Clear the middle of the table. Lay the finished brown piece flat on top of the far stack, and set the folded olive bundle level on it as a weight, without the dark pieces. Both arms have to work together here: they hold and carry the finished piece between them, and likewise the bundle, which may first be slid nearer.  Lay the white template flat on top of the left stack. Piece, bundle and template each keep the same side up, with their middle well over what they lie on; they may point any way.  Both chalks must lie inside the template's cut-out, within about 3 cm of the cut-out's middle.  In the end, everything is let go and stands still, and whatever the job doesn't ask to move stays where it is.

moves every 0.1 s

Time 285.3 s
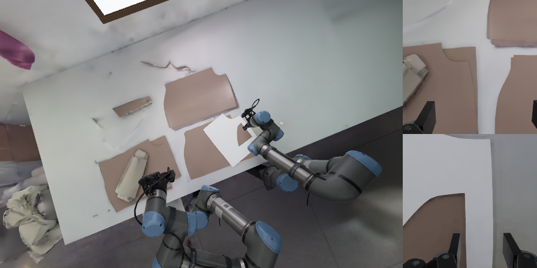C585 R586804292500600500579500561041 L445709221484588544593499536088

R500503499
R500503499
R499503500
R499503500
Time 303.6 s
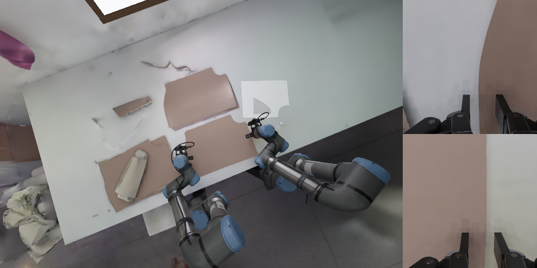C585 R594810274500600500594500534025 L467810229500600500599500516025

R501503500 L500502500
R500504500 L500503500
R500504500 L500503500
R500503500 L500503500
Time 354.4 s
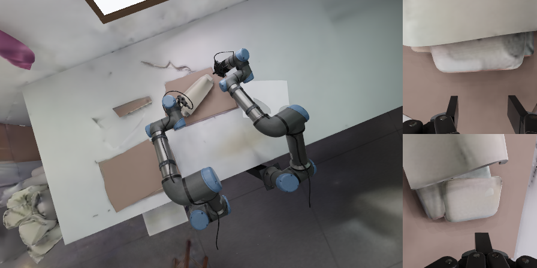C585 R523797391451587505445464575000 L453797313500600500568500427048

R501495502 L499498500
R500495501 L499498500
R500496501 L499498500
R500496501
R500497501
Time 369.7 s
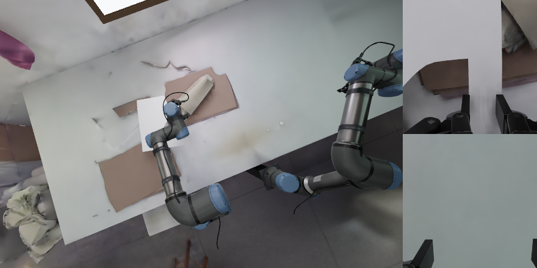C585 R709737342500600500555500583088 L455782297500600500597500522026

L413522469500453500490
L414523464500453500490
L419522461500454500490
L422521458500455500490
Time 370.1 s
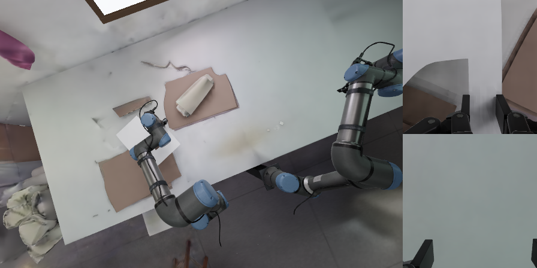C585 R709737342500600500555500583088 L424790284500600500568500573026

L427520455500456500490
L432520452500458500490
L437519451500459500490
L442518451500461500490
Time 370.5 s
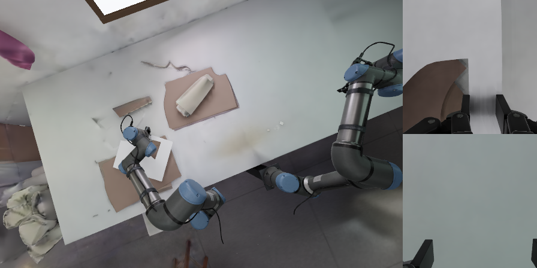C585 R709737342500600500555500583088 L402795270500600500527500596026

L448517453500464500490
L454516454500467499490
L460514456500470499490
L466512460500472500490
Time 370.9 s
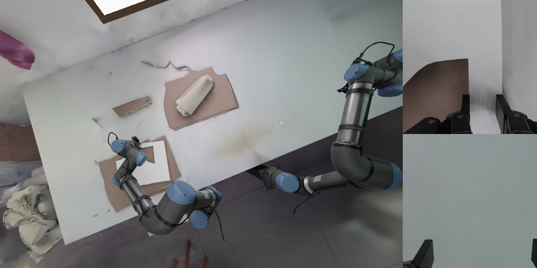C585 R709737342500600500555500583088 L384801253500600500484500599026

L472511464499476500490
L477510469499479500490
L482508475500484500490
L487506482500488500490
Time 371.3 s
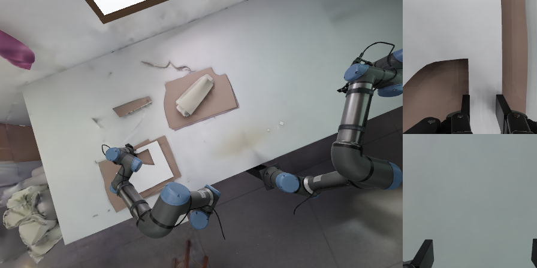C585 R709737342500600500555500583088 L375804241500600500456500590026

L492504489500493500490
L496502495500497500490
L499501498
hold
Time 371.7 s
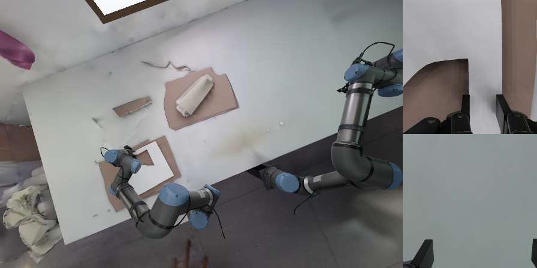C585 R709737342500600500555500583088 L373805239500600500452500588026

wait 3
L500501500
L500502500
L500503500
L500504500
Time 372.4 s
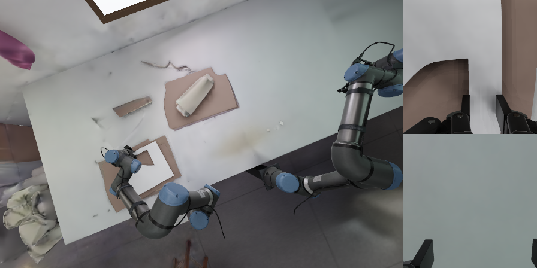C585 R709737342500600500555500583088 L373805239500600500452500588026

L500504500
L500504500
L500504500
L500504500
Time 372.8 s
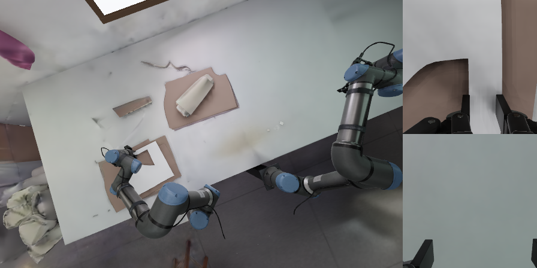C585 R709737342500600500555500583088 L373806239500600500452500588026

L501504500
L501504499
L501504499
L500504500
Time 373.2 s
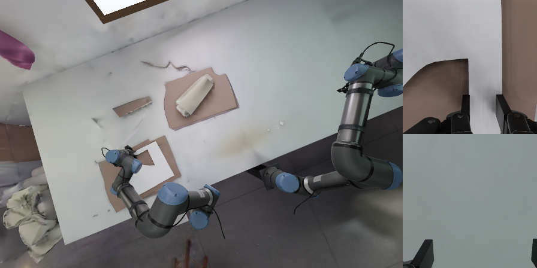C585 R709737342500600500555500583088 L373807238500600500452500588026

L500504500
L500504500
L500504500
L500504500
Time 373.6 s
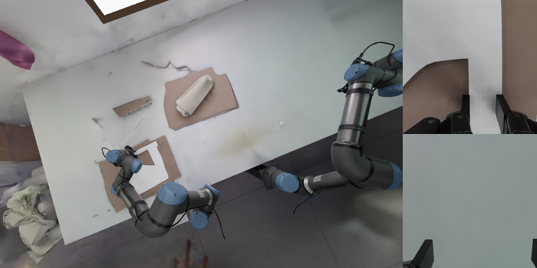C585 R709737342500600500555500583088 L373808238500600500452500588026

L500504500
L500504500
L500503500
L501502500
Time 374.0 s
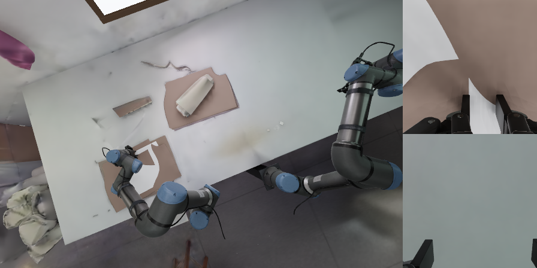C585 R709737342500600500555500583088 L373809239500600500452500588026

hold
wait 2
L500500500500500500514
L500500500500500500514
L500500500500500500514
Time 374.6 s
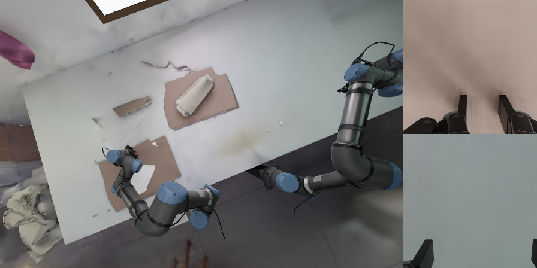C585 R709737342500600500555500583088 L373809238500600500452500588036

L500500500500500500509
L503491501
L505482501
L519472504
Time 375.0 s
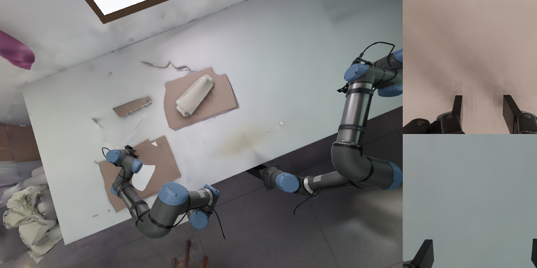C585 R709737342500600500555500583088 L375806239500600500452500588040

L531469506
L544467509
L547466509
L549465509
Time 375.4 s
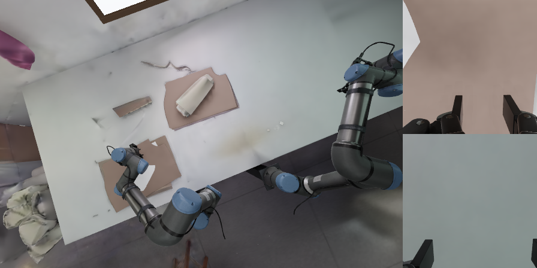C585 R709737342500600500555500583088 L390794241500600500452500588040

L550464508
L549465509
L549465509
L543469508
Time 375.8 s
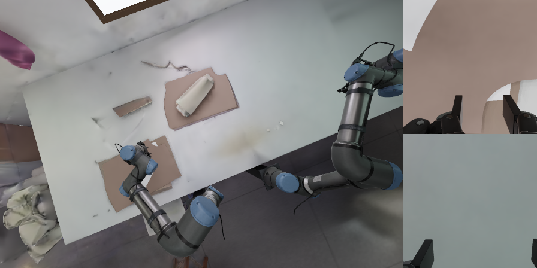C585 R709737342500600500555500583088 L407782245500600500452500588040

L539472506
L522484504
L510493501
hold
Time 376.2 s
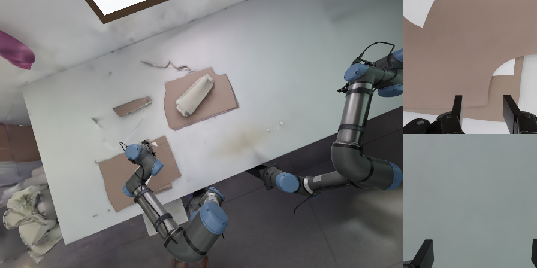C585 R709737342500600500555500583088 L415777246500600500452500588040

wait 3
L502499504500501500500
L509500515500506500500
L521501533500512500500
L535504550500519500500
L550505564500525500500
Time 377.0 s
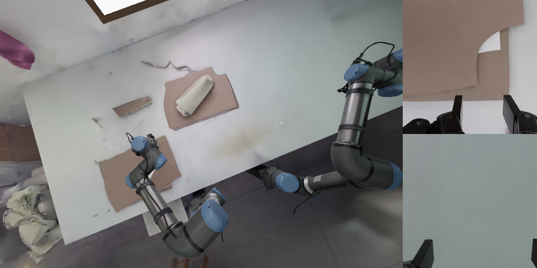C585 R709737342500600500555500583088 L424777258500600500467500595040

L566507575500531500500
L585509582500535500500
L604512584499539500500
L624516581499541500500
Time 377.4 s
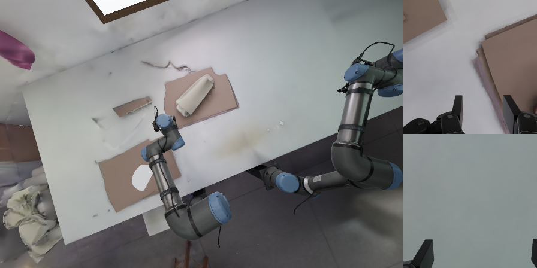C585 R709737342500600500555500583088 L457781288500600500512500599040

L641519575499544500500
L595513545500528500500
L605515536500529500500
L628518530500533500500
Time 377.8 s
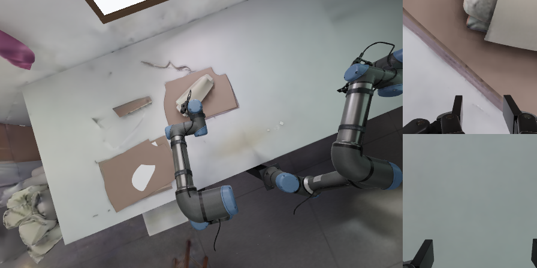C585 R709737342500600500555500583088 L490785303500600500545500589040

L614516526500530500500
L616518513500529500500
L634521502500532500500
L620518501500529500500
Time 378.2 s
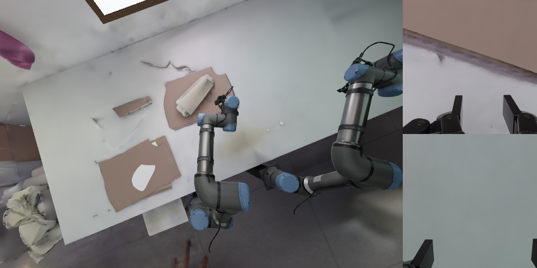C585 R709737342500600500555500583088 L546793310500600500582500557040

L613519489500527500500
L623522477500529500500
L609519479500525500500
L597517472500523500500
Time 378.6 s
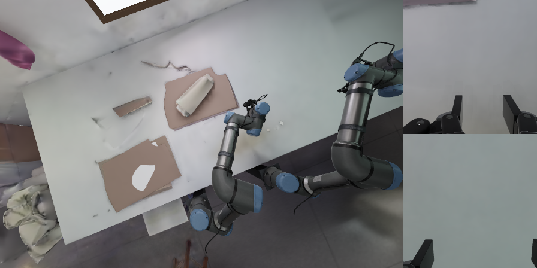C585 R709737342500600500555500583088 L585800304500600500596500528040

L598519464500524500500
L624524449500530500500
L597521453499524500500
L571516461499517500500
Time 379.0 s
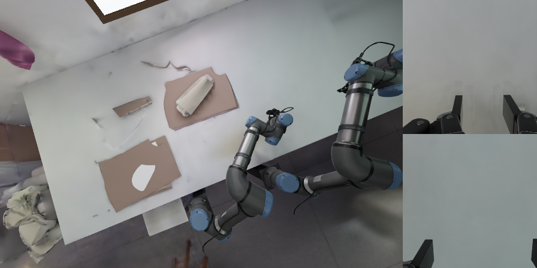C585 R709737342500600500555500583088 L622807287500600500600500497040

L542510474500511500500
L519505488500505500500
L505502498
hold
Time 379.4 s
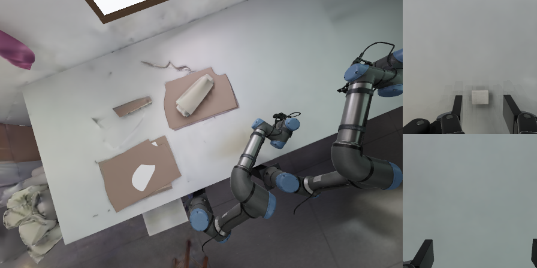C585 R709737342500600500555500583088 L629809283500600500600500490040

hold
hold
L500501500500500500488
L500502500500499500488
